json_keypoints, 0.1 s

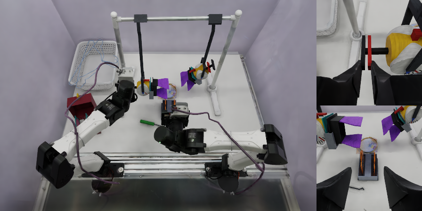R 203 -35 247, 99 -1 -12, -1 -100 1, 57. L 331 173 218, 90 0 -43, 0 -100 0, 17. Camera -177 35 956, 50 0 -87, 0 -100 0
{"right": {"points": [84.1, -33.6, 261.7, 203.7, 3.6, 247.2, 202.9, -73.5, 247.7]}, "left": {"points": [222.9, 172.9, 270.4, 330.9, 154.3, 218.2, 331.1, 191.2, 218.4]}}

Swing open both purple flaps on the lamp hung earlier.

{"right": {"points": [84.2, -32.9, 263.0, 203.6, 4.2, 248.5, 203.0, -72.0, 248.6]}, "left": {"points": [219.4, 172.5, 259.3, 327.4, 161.8, 207.3, 327.6, 181.8, 207.4]}}
